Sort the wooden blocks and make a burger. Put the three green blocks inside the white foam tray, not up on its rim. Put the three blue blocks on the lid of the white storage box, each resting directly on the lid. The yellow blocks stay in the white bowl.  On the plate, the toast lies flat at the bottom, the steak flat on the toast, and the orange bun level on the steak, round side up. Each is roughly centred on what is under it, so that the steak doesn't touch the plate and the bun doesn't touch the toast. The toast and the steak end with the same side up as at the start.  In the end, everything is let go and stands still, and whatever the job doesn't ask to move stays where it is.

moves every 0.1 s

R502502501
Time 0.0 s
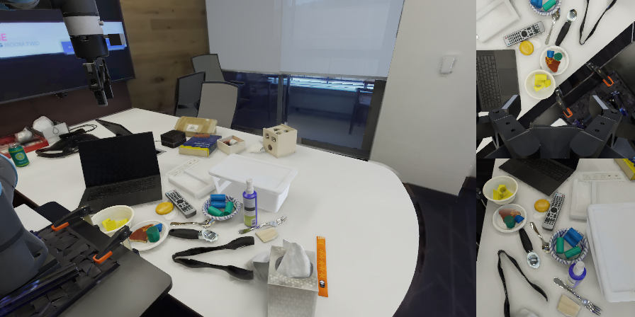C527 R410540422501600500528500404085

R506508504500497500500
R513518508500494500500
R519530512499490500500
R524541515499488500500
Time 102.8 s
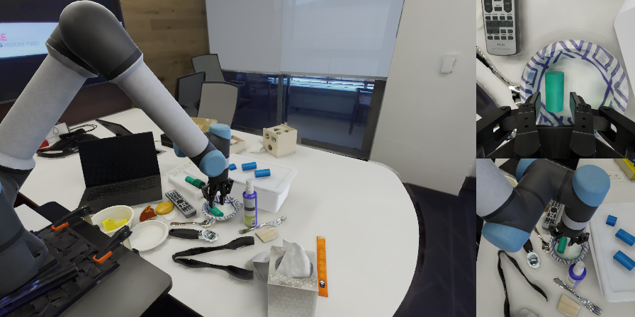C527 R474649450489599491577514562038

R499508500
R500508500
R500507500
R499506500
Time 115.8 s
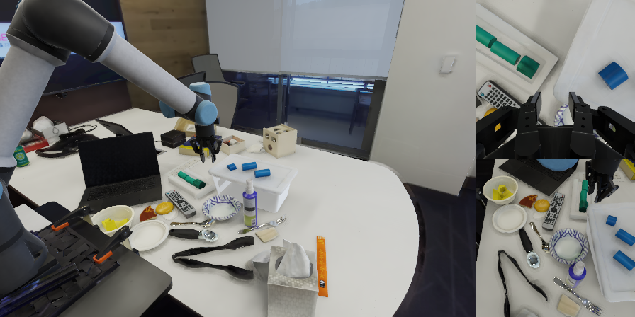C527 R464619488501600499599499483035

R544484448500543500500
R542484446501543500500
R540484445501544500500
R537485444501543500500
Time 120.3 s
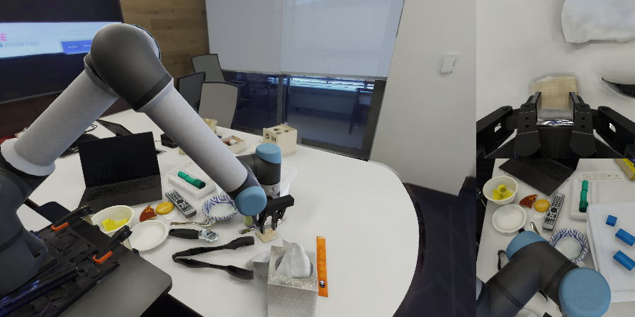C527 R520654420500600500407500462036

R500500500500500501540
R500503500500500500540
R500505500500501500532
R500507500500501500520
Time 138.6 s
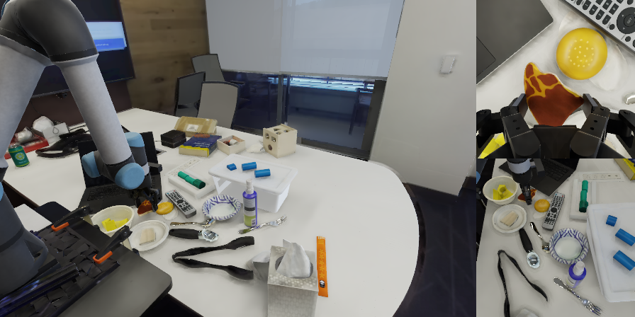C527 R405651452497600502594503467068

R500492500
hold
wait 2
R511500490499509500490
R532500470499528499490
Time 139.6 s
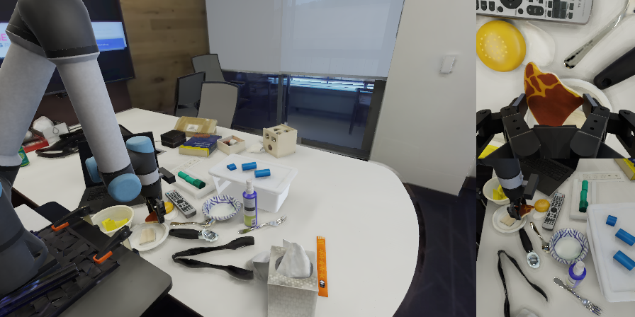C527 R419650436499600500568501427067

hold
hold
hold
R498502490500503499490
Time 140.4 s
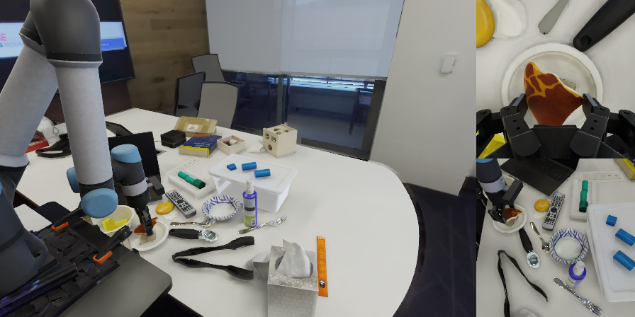C527 R414651423501600500557500418067

R497501493
hold
hold
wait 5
R500502500501503500490
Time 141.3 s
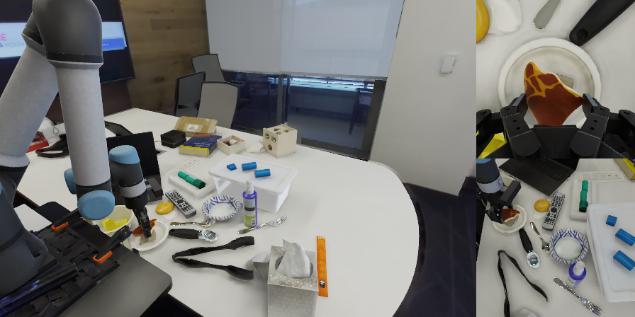C527 R413651421501600500555500416067

R500504500501506500490
R499505500500508500490
R499504500500508500490
R499504500500507499490
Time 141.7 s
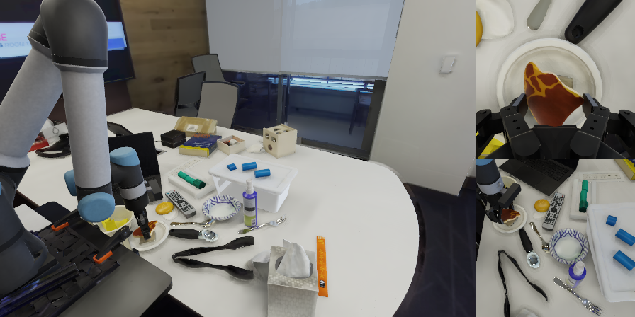C527 R413653421501600500548500412067

R500503500500505499490
R499503500
R499503500
R499503500
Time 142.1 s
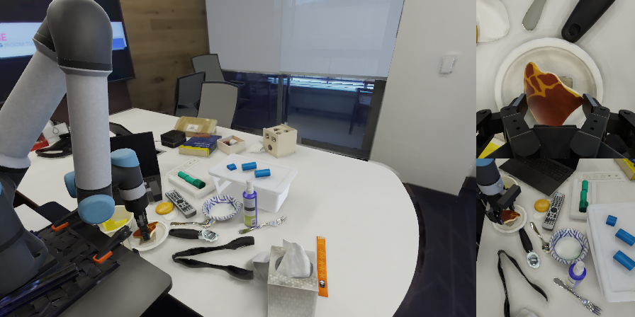C527 R413654421502600500544499410067

R499503500
R500503501
R500503501
R500503501
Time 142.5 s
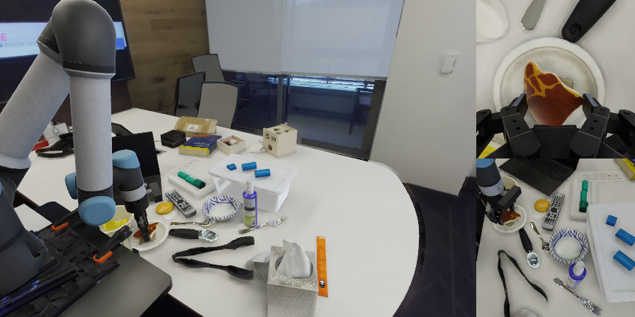C527 R413655421502600500544499410067

R499502500
R499503500
R500503500
R500503500
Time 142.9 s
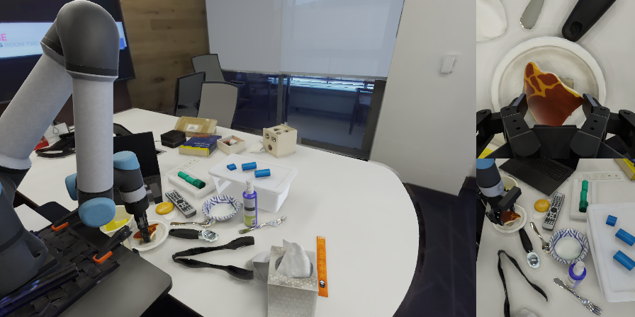C527 R413656421502600500544499410067

hold
hold
hold
hold
R500500501500500500518
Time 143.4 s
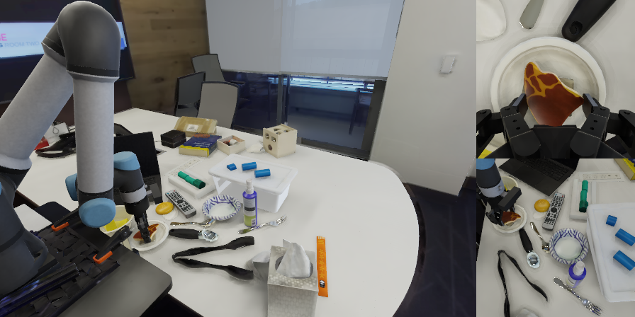C527 R413656421502600500544499410067

R500500501500500500518
R499500500500500500518
R499499500500500500513
hold
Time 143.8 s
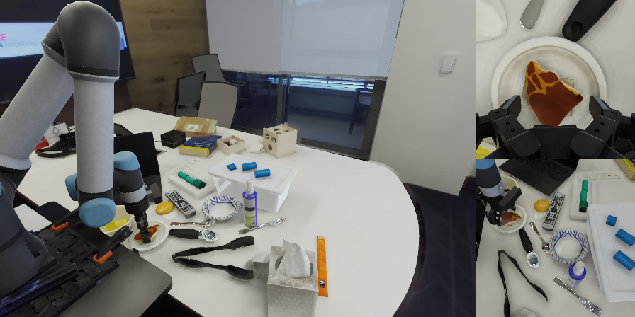C527 R413656421502600500544499410085

hold
hold
hold
R501491500
R501474500
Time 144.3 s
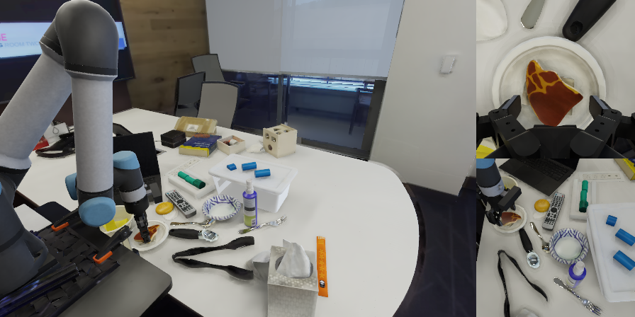C527 R413654421502600500544499410085

R500467500
R500478500
R500494500
hold
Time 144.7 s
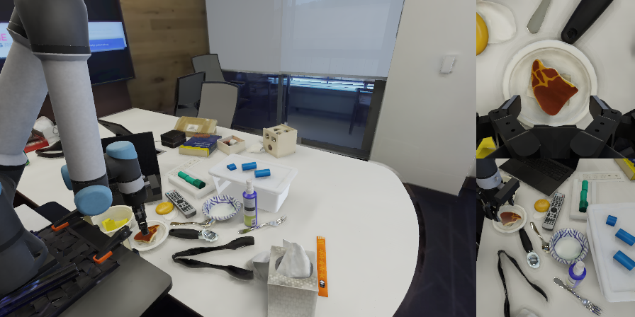C527 R413648421502600500544499410085

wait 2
R502502508500501501500
R509506529500504501500
R515511558500508501500
R515512582500510501500
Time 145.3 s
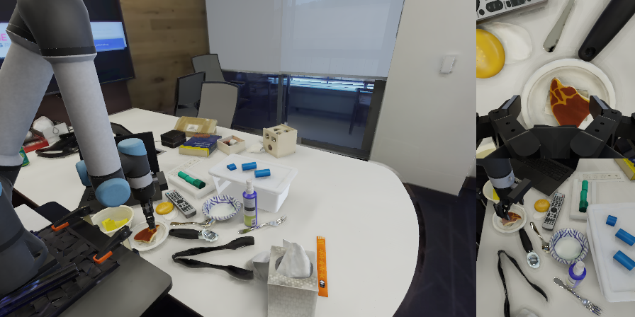C527 R417650434501600500538500408085

R507508591500511501500
R499503584500510501500
R495501560500507501500
R496501528500503500500
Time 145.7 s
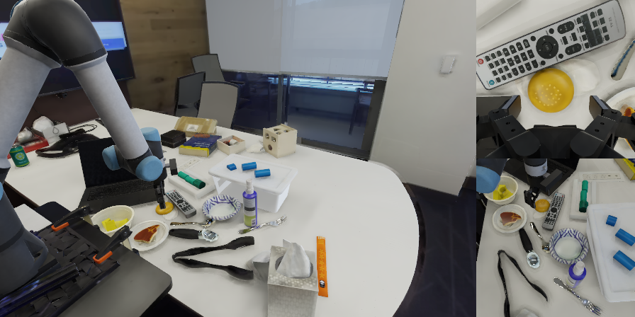C527 R418651461500600500528500404085

R498501506
hold
hold
hold
R499504500
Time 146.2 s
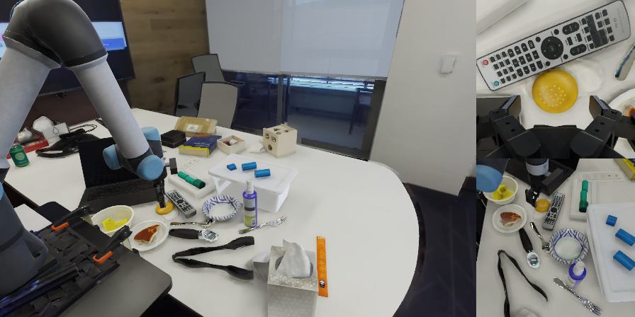C527 R418651462500600500528500404085

R499507500
R500509500
R500508500
R500507500
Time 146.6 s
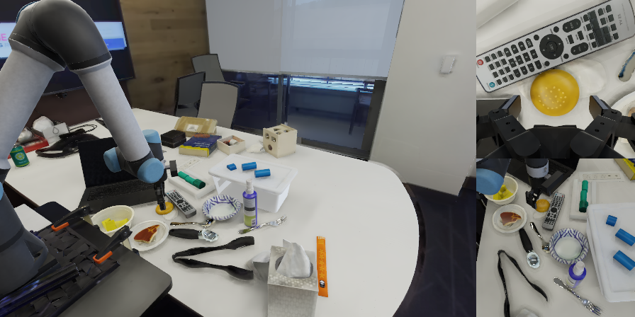C527 R418654462500600500528500404085

R500506501
R501506501
R501505501
R501505500
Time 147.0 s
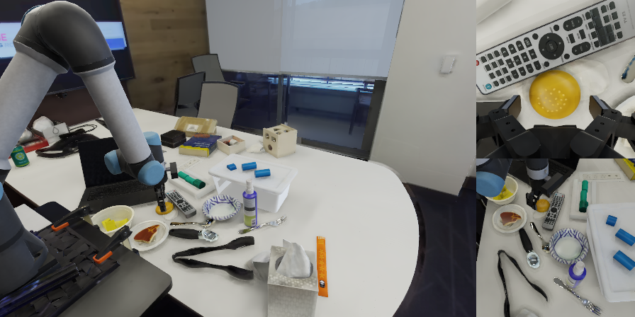C527 R418656462500600500528500404085

R501504500
R501504501
R501503501
R501503501
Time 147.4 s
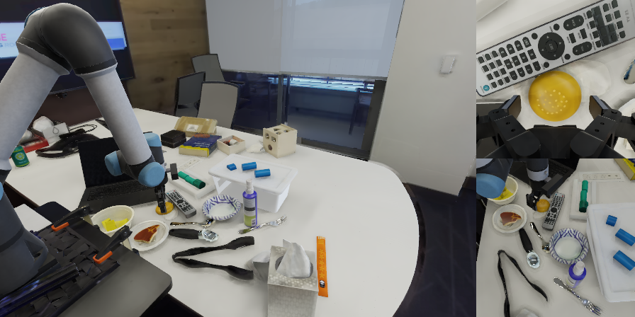C527 R418657462500600500528500404085

R501503500
R501503500
R501503501
R500503501
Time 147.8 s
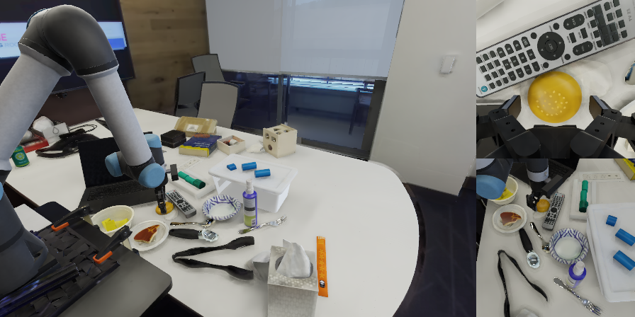C527 R418658462500600500528500404085

R501503501
R500503500
R501504500
R500504500
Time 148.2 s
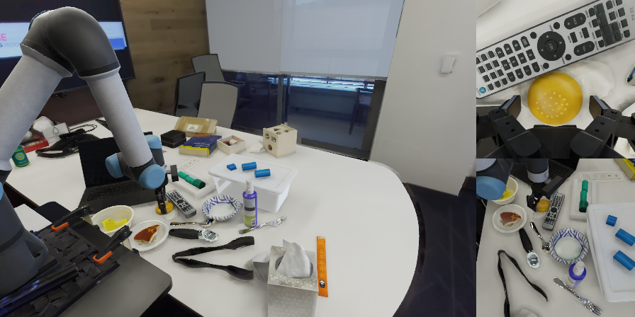C527 R418659462500600500528500404085

R500503500
hold
hold
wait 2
R501500500500500500460
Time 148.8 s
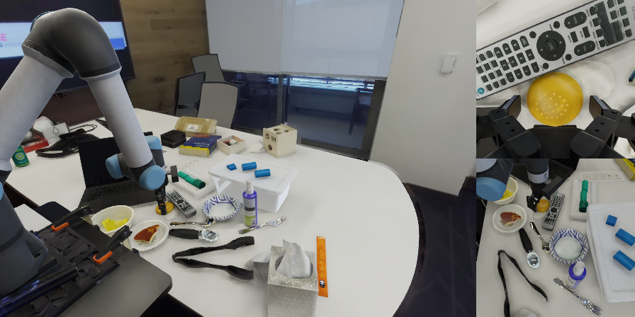C527 R418660462500600500528500404084

R501500500500500500460
R501500500500500500460
R500499500500500500460
R500498500500500500460
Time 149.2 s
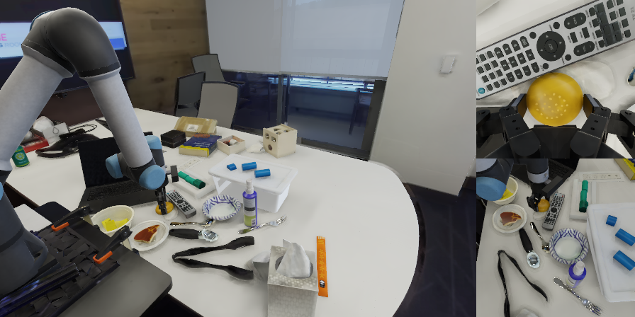C527 R418660462500600500528500404069

R500498500500500500460
R500498500
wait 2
R501487501
R502460502
R501436501
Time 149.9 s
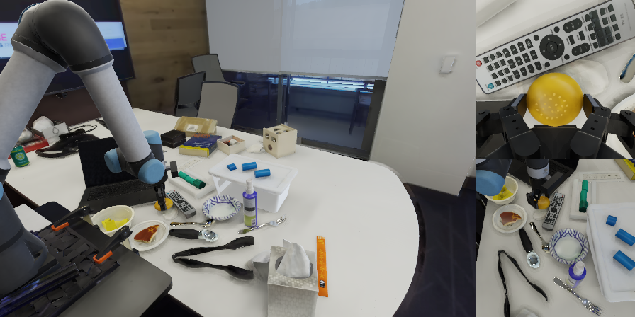C527 R418651462500600500528500404069

R500439500
R499467499
R500491500
hold
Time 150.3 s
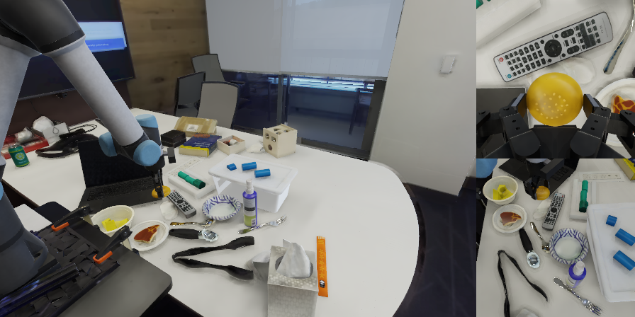C527 R418640462500600500528500404069

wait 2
R501505490500503500490
R503516467500509500490
R503526437500517500490
R498530416500523500490
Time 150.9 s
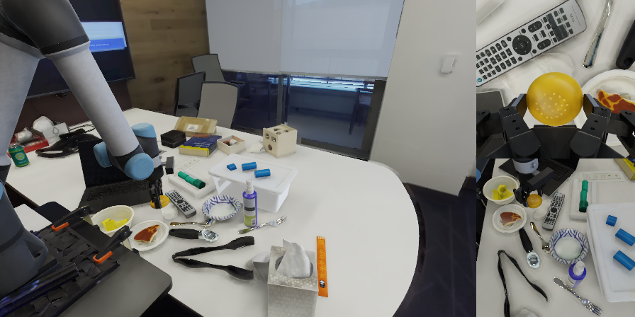C527 R418644452500600500518500402069

R490523412500525500490
R484514425500522500490
R486505449500516501490
R493502477500508501490
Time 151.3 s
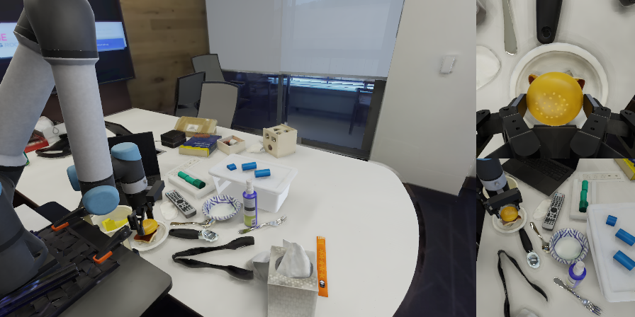C527 R413650423500600500490500401069

R498501494
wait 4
R500501500
R500503500
R500504500
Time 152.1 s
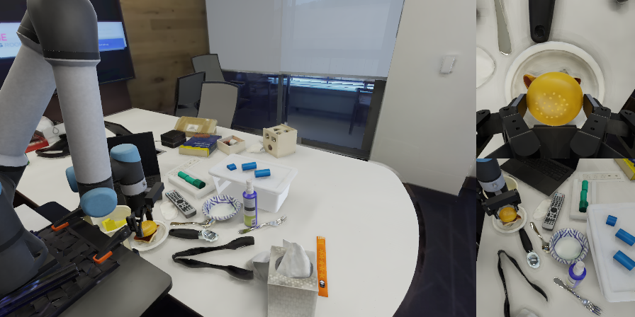C527 R413651423500600500488500401069

R500504500
R500503501
R500503501
R500503501
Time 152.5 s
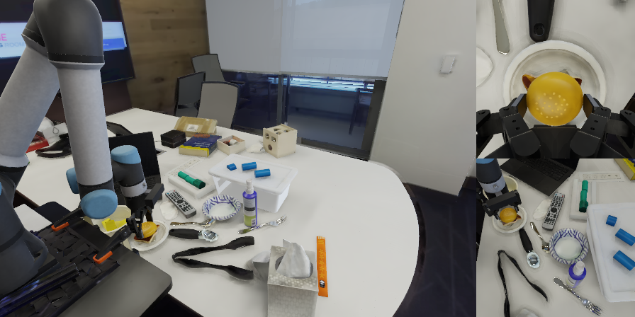C527 R413652423500600500488500401069

R501502500
R501502501
R501502501
R500503501
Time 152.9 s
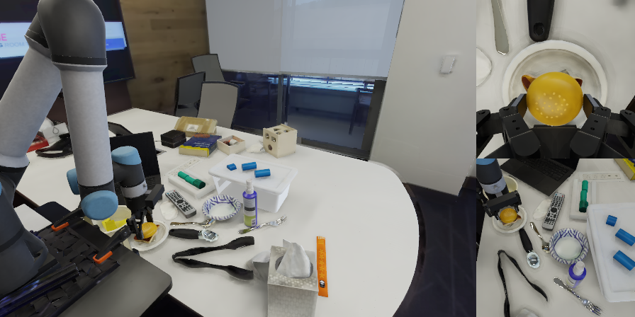C527 R413653423500600500488500401069

R501503500
R501503500
R501503500
R500502501
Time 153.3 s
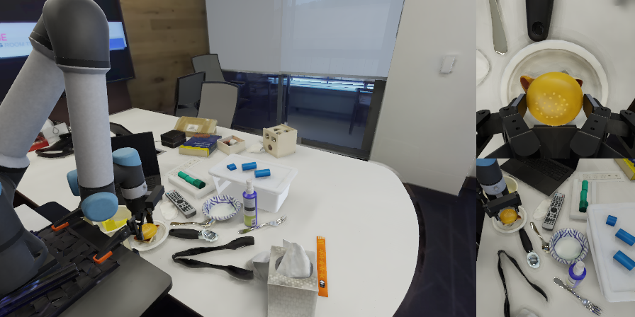C527 R413654423500600500488500401069

hold
hold
hold
hold
R501500500500500500514
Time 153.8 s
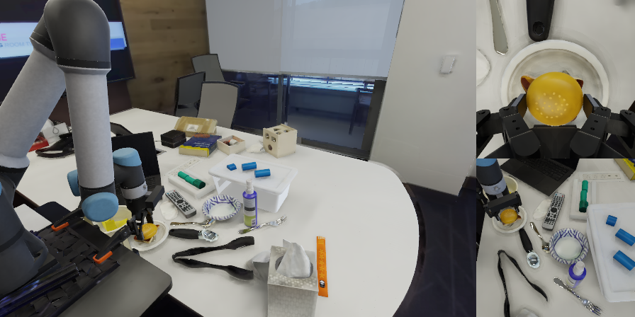C527 R413654423500600500488500401069

R501500500500500500509
R500500500500500500509
R500500500500500500505
hold
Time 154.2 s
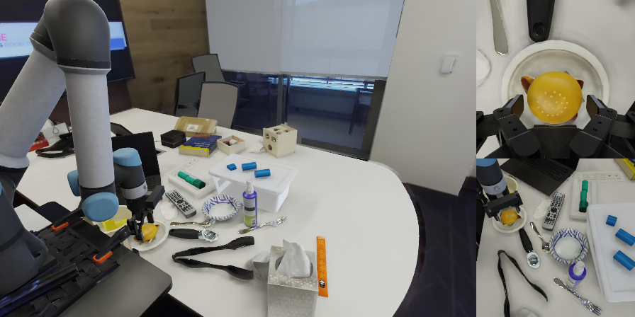C527 R413654423500600500488500401078

hold
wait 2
R501496500
R503485502
R506471504
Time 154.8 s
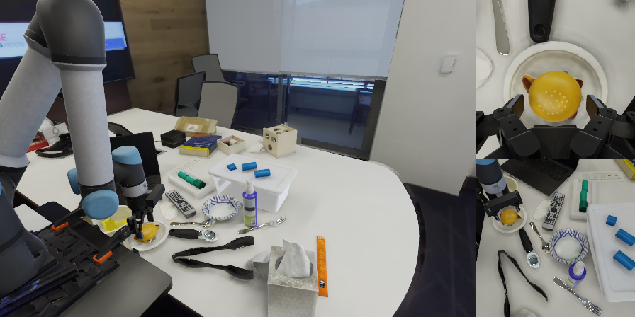C527 R413653423500600500488500401078

R507457505
R506448504
R503442502
R499443499
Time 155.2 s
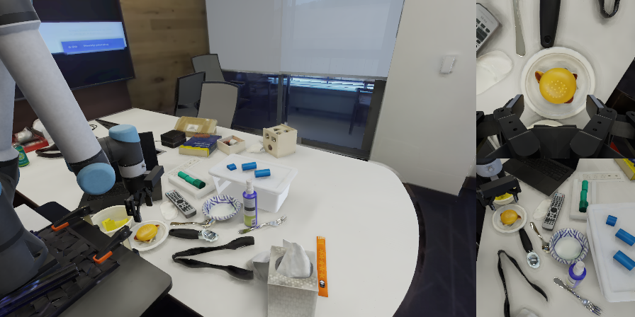C527 R415636424499600500488500401078

R496448497
R495459496
R496473497
R498488499
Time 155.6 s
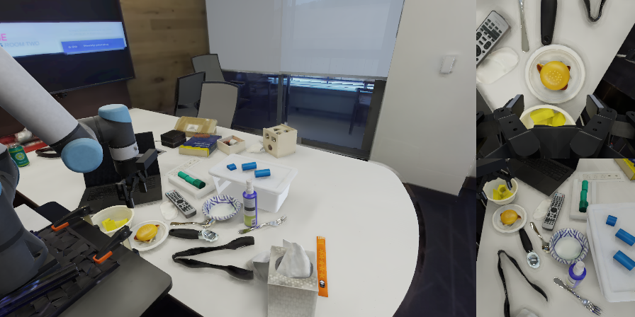C527 R413620423500600500488500401078

R500496500
hold
hold
hold
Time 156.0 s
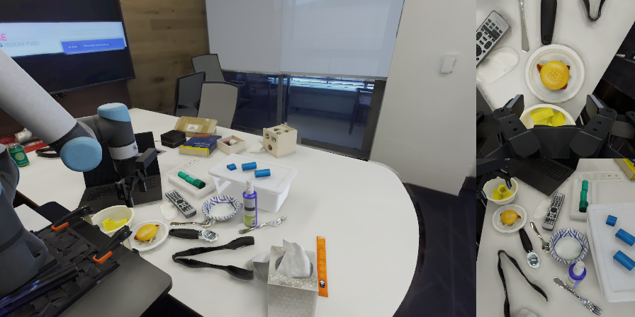C527 R413619423500600500488500401078

hold
hold
hold
hold
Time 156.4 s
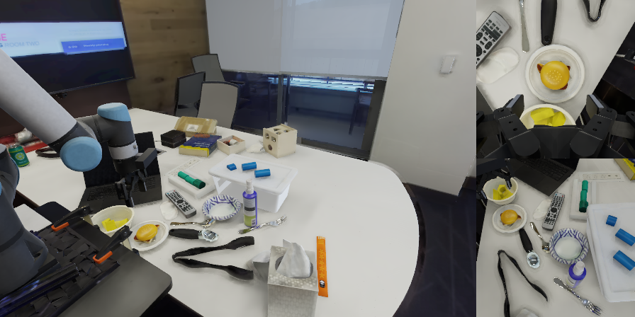C527 R413619423500600500488500401078

hold
hold
hold
hold
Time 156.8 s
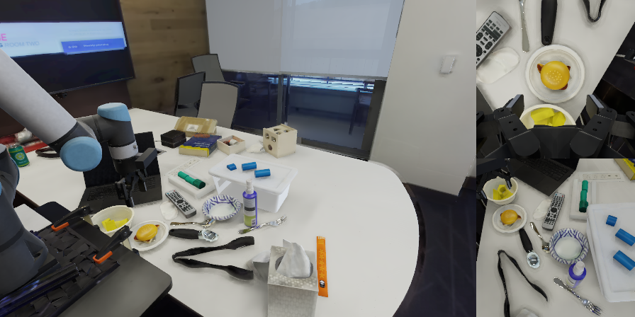C527 R413619423500600500488500401078

done
